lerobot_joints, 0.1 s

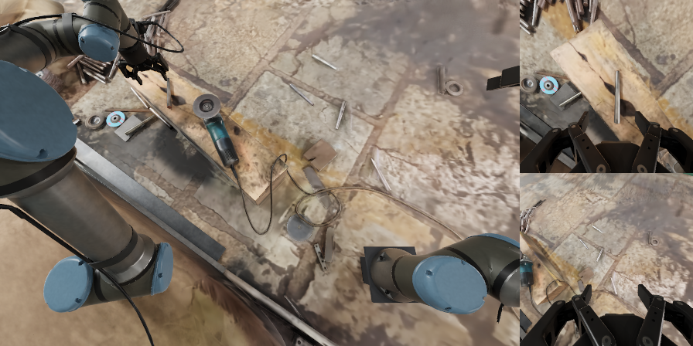R joints -72 -54 -111 -79 83 15, 369 -480 540, 47 1 -88, 3 -100 0, 88. L joints -81 -118 -88 -64 90 -2, 665 395 222, 2 -2 -100, 20 -98 2, 87. Camera 76 -5 873, 33 0 -94, 0 -100 0
{"right_j1.pos": -71.9, "right_j2.pos": -53.7, "right_j3.pos": -111.5, "right_j4.pos": -79.1, "right_j5.pos": 83.2, "right_j6.pos": 14.5, "right_grip.pos": 100, "left_j1.pos": -80.7, "left_j2.pos": -117.7, "left_j3.pos": -88.2, "left_j4.pos": -64.4, "left_j5.pos": 89.6, "left_j6.pos": -2.3, "left_grip.pos": 100}

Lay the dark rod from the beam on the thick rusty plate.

{"right_j1.pos": -71.9, "right_j2.pos": -53.7, "right_j3.pos": -111.5, "right_j4.pos": -79.1, "right_j5.pos": 83.2, "right_j6.pos": 14.5, "right_grip.pos": 100, "left_j1.pos": -83.1, "left_j2.pos": -122.2, "left_j3.pos": -86.7, "left_j4.pos": -62.8, "left_j5.pos": 90.8, "left_j6.pos": -5.3, "left_grip.pos": 100}
